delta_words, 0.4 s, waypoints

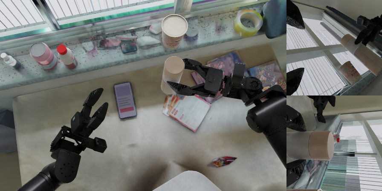R 94 752 315, -95 13 29, 29 0 96, 63. L -123 743 238, 61 -46 64, -30 61 73, 87. Camera 1021, 0 95 30, 100 0 0

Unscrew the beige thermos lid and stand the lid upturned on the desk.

R left 73 down 26 near 44 ccw 10 close 13 L right 27 down 12 near 16 tipaway 15 cw 3 tipleft 21 close 1
